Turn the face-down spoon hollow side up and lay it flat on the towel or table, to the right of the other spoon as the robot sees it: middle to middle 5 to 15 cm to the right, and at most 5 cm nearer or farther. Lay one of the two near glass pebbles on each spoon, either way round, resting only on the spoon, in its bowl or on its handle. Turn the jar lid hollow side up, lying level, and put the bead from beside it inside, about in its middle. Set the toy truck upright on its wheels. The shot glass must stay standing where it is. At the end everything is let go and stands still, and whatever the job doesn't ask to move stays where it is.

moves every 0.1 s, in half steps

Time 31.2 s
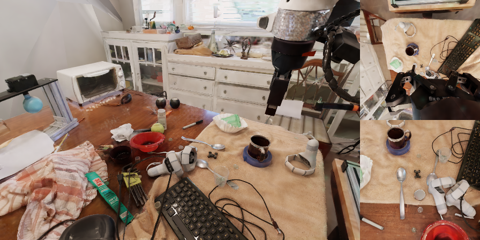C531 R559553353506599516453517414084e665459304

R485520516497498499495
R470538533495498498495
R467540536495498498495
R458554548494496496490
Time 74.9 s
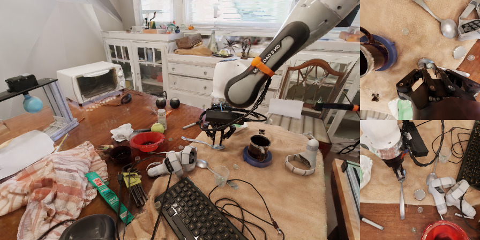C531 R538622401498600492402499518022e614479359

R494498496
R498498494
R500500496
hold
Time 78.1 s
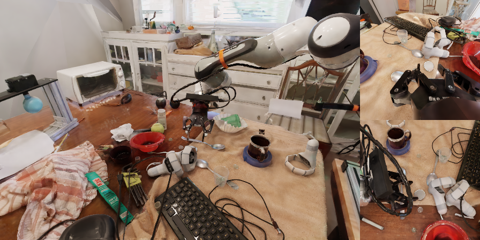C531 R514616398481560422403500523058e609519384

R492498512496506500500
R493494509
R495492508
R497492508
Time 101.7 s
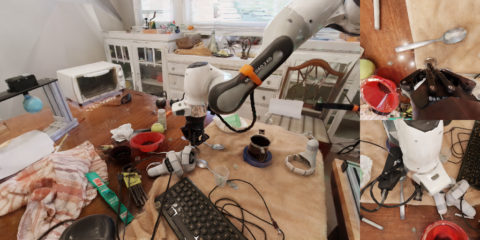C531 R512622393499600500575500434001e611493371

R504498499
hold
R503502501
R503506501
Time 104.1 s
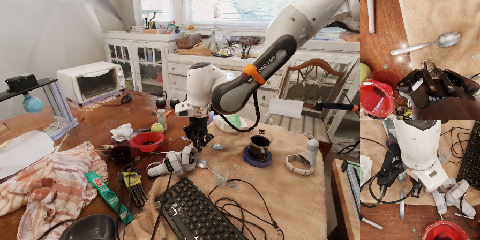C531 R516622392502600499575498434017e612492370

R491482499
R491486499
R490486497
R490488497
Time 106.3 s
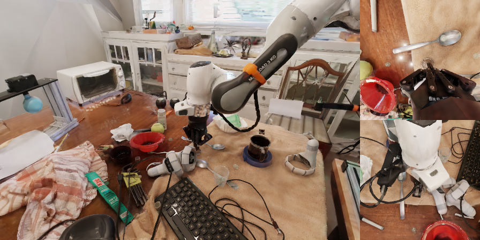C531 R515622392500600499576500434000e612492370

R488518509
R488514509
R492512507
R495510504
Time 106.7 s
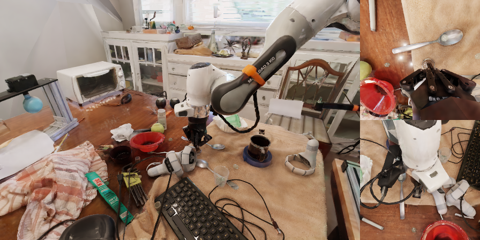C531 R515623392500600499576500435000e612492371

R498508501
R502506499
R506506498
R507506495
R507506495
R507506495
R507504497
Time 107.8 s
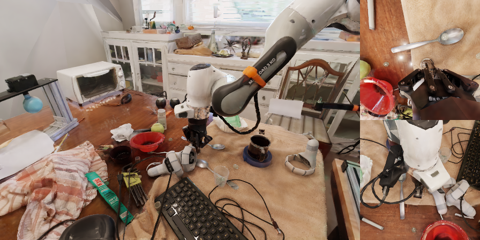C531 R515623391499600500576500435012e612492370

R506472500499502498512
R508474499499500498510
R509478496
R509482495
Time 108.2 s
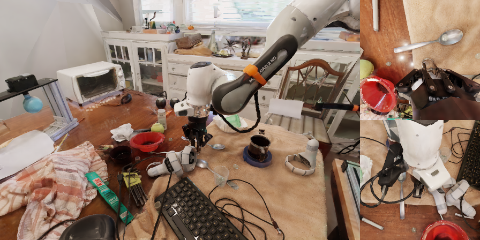C531 R514622392499600501576501435023e612491370

R510484492
R510486492
R510486492
R510486492
R509488495
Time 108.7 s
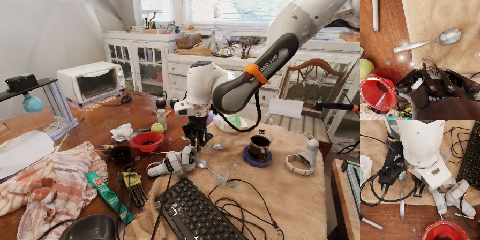C531 R515620392499600501575501434023e612491369

R510492498
R506496500
hold
hold
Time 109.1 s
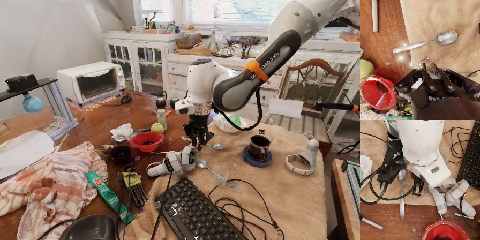C531 R516619391500600500575500434023e613490369

hold
hold
R498502501
R498502501
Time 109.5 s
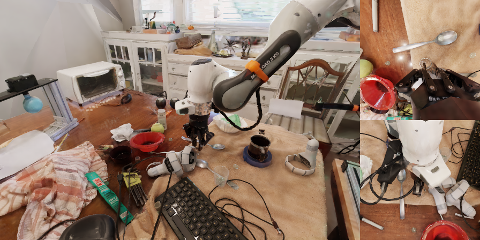C531 R516619391500600500576500435023e613490369

R498502501
R498502501
R498502501
R498502501
R493508505500502500488
R488512509500502500489
R484516515500502500480
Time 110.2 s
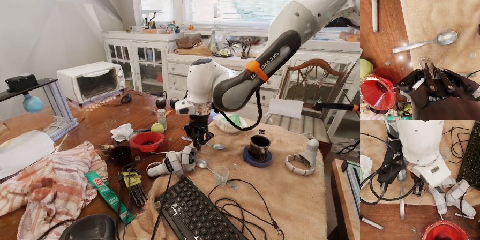C531 R516620391500600500576500435011e613490369

R477520519500502500488
R479518519500500500489
R480516516
R486518514
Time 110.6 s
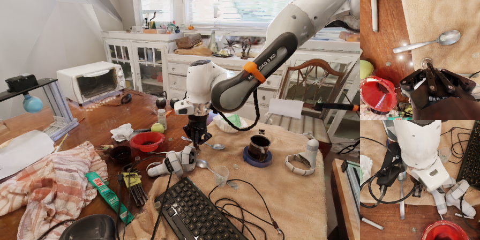C531 R515621392500600499576499435000e612492370

R487522511
R489524511
R487526511
R488522513
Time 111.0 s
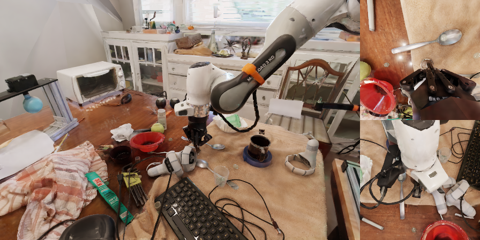C531 R515623392500600497575498434000e612493371

R486518514
R487514511
R488512509507500502500
R490510508507500502500
R493510505507500502500
R497510503507500502500
R498510501507500502500
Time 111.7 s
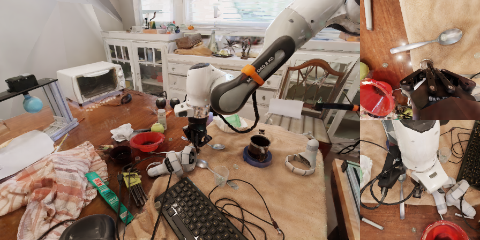C531 R515623391501600497576497434000e612493371

R499510503507500502500
R497508503507500502500
R496498506507500502514
R494486507507500502512
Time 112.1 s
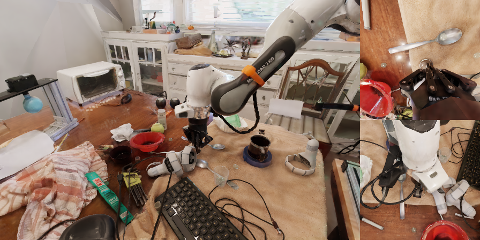C531 R516624391501600497576497435003e612493371

R494476507507500502521
R495472504507500502513
R497476503505500502511
R501482502504502500505
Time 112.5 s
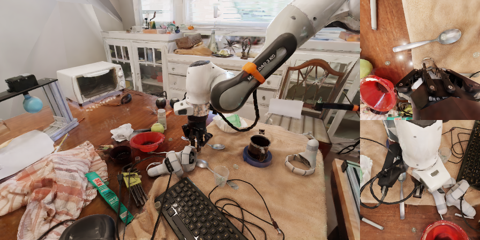C531 R514621392500600498576499435024e612492370

R504488500
R506494500
R506494500
R506494500
R506494500
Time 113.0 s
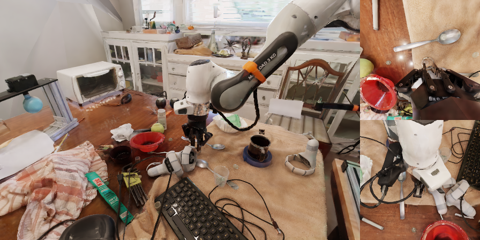C531 R514620392500600499576499435024e612491370

R504496500
R504498500
hold
hold
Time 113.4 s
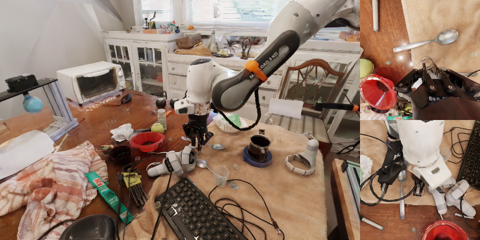C531 R515619391500600499576500435024e613490369

hold
R499502503
R499502503
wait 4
R497468499
R497436499500502500500
R500416494500518500500
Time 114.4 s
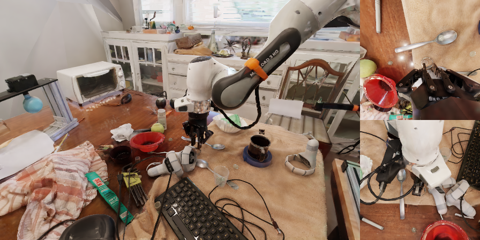C531 R515616392499600500574500433024e613488368

R505408490500532500500
R511418485499544498500
R516432481499550498500
R520442475499554496500
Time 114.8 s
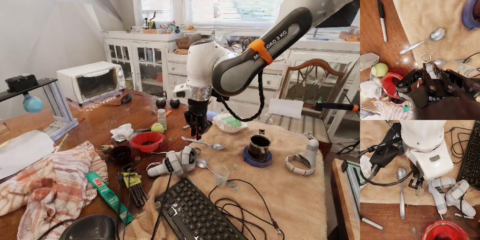C531 R514604391499600501558501419024e616482363

R522448472499554496500
R524456467497556497500
R524460461499556496500
R528472455499556496500
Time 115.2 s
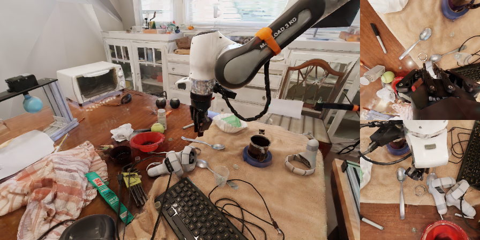C531 R516598388499600500532500405024e618477358

R529482448499556498500
R529494446499554498500
R527506447500554500500
R522516451501556502500
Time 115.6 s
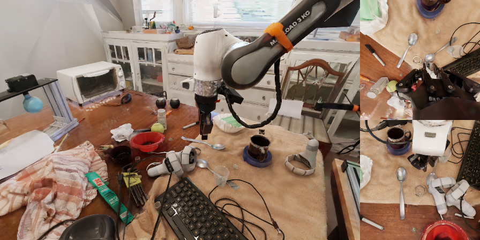C531 R520598381501600500505499400024e620473353

R520524456501556502500
R519530461501556502500
R516532464501556502500
R514534465501556502500
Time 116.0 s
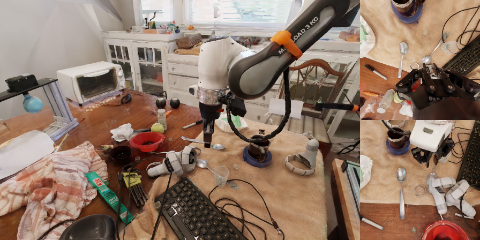C531 R524602375501600499476500403024e619472350

R512536465501556502500
R511538466501556502500
R509538467501554502500
R506526476501538502500
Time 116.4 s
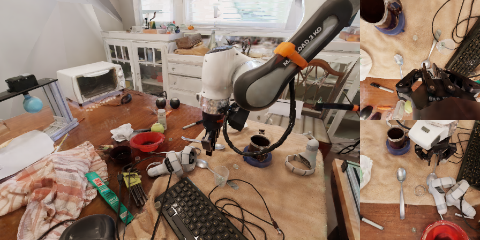C531 R526608371501600499450500413024e618472349

R503524480501534504500
R502524482501530504500
R501524485501528502500
R501522485501524502500
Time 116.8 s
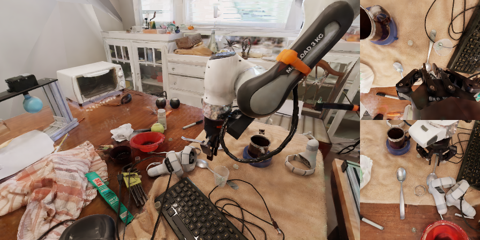C531 R527611369501600499437500423024e617472348

R499522485501520502500e484504491
R498524488501518502500
R497524486501518502500
R495522487501516502500
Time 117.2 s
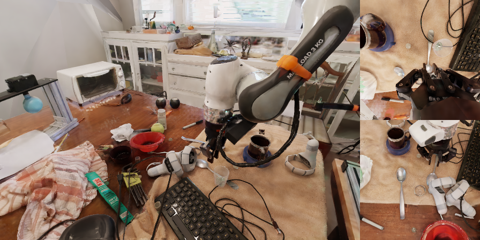C531 R528613368501600500429501429024e615472347

R493518488499512503500
R494514490498506501500
R493512492
R493512492
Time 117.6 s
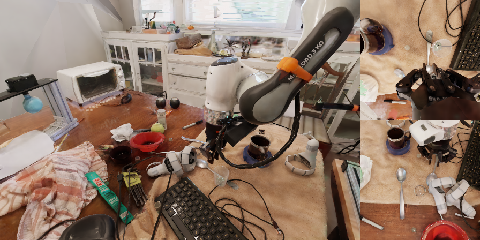C531 R528614368501600501426501432024e615472346

R493510492
R492510490
R492510490
R492510495
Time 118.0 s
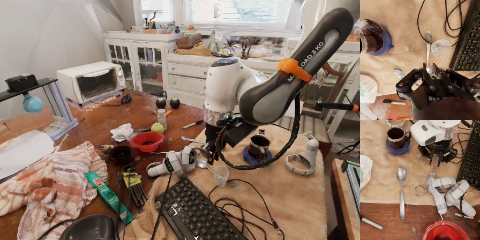C531 R528614367501600500426501432024e614472346

R493508498
R494504502
R494500502
R494498502
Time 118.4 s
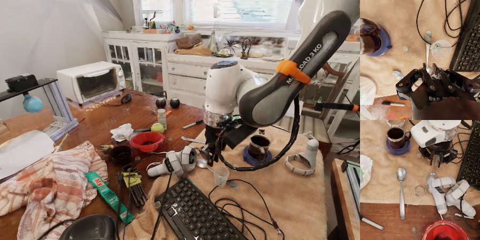C531 R528615366500600500426500432024e614473347

R494496502
R496498501
hold
hold
